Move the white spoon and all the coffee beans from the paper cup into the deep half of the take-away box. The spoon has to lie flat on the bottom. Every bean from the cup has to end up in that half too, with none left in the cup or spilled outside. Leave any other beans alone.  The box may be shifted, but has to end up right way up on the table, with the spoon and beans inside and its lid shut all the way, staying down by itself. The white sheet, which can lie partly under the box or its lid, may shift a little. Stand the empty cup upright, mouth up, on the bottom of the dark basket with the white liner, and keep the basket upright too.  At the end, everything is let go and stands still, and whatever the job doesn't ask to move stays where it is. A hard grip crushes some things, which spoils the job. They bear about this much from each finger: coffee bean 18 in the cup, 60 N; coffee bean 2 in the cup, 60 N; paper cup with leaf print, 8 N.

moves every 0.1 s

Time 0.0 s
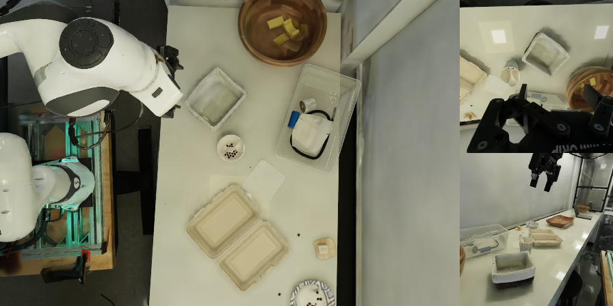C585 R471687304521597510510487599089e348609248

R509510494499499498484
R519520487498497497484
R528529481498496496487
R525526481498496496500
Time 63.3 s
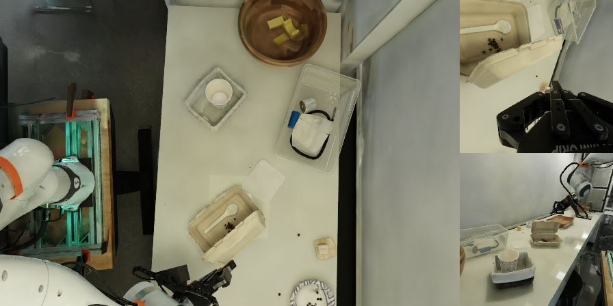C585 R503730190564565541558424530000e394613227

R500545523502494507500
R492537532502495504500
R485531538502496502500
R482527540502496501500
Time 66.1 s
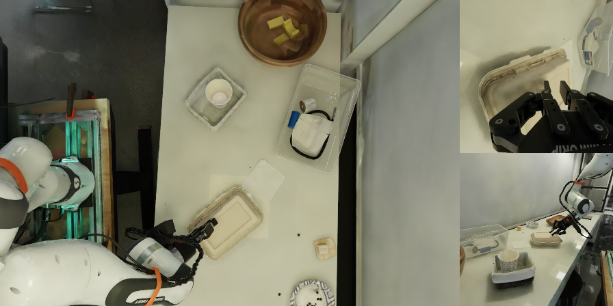C585 R488758214559567545560426532027e401616226

R483423494501500501540
R477425495501501500540
R475441499502501500540
R476457503503501500538
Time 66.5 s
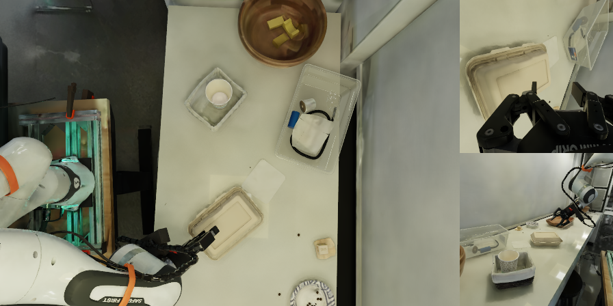C585 R487740211560568543559427533064e388609234

R479475505503500501529
R482487506504499501520
R485493505504499502510
R486495504504499502500
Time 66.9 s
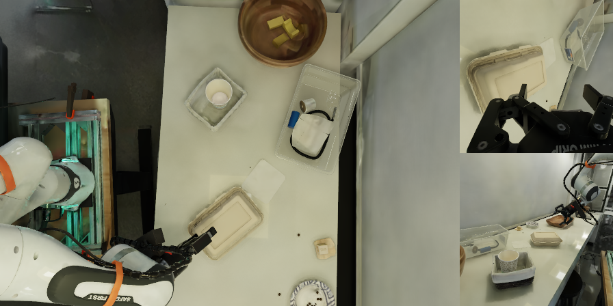C585 R485736211560568543559427533089e383608237

R488495503503500502500
R488495503503500501500
R490494503
R493494502
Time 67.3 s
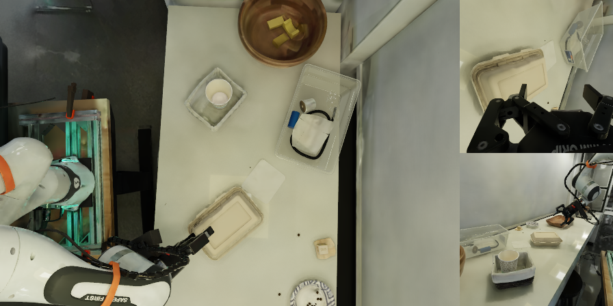C585 R483736212559567544560427531089e382608237

R496495501
R499497501
hold
hold
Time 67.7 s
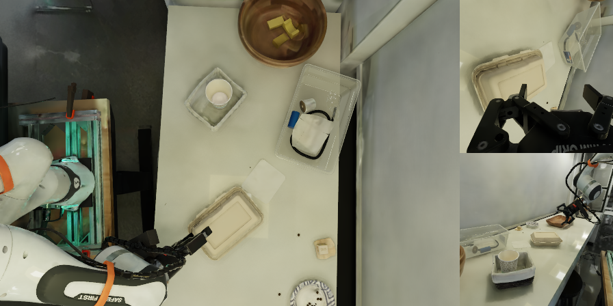C585 R482734212559567545560426531089e380607238

R501502500
R501502500
R501502500
R501502500
R501502500
R501502500
R501502500
R501502500
R501502500
R501502500
R501502500
R502502500
R502501500
R502500499
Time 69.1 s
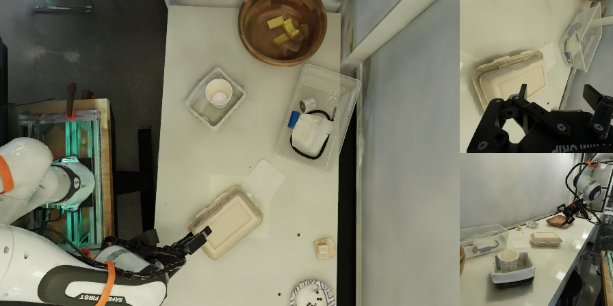C585 R481735212559567545560426531089e380607238

R502500499
R502499499
R502499499
R502500499
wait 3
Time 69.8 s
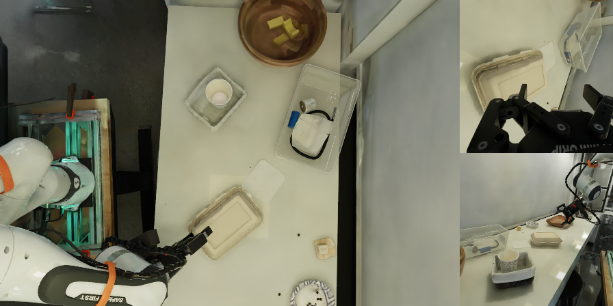C585 R482735212559567545560426531089e381607238

hold
hold
hold
hold
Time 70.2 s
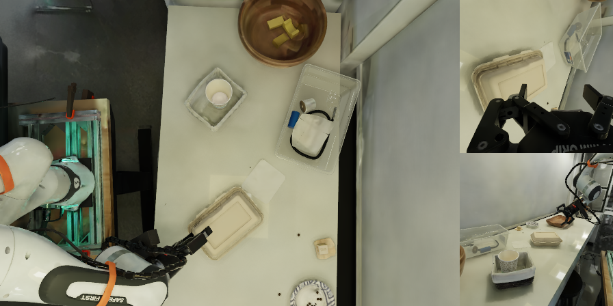C585 R482735212559567545560426531089e381607238

hold
hold
hold
hold
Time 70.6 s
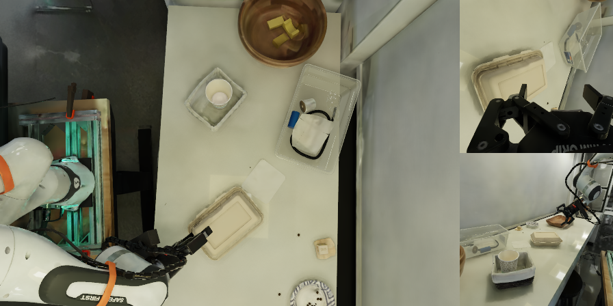C585 R482735212559567545560426531089e381607238

done
